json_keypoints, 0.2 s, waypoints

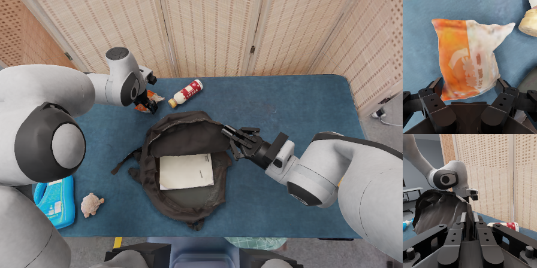R 434 -71 234, 57 82 -4, 81 -58 -12, 10. L 626 280 36, 0 1 -100, -43 -90 -1, 76. Camera 149 -22 856, 40 5 -91, 5 -100 -4
{"right": {"points": [365.0, -168.8, 238.5, 422.0, -62.2, 235.4, 445.9, -79.2, 231.9]}, "left": {"points": [626.5, 278.6, 155.8, 605.9, 236.6, 35.3, 646.9, 323.4, 36.3]}}

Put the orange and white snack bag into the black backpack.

{"right": {"points": [364.9, -169.1, 238.4, 425.7, -65.2, 234.7, 441.9, -76.8, 232.4]}, "left": {"points": [619.6, 280.9, 189.3, 598.8, 238.3, 69.2, 639.8, 324.7, 69.4]}}
